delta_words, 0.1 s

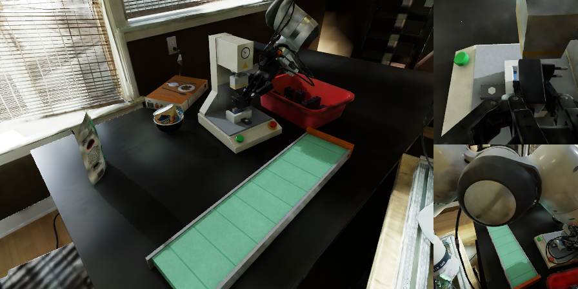R 94 410 857, -66 64 -40, -52 1 85, 28. Camera 535, -3 59 81, 100 4 0

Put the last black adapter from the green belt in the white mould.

R left 13 down 5 near 9 tipaway 1 ccw 2 close 28
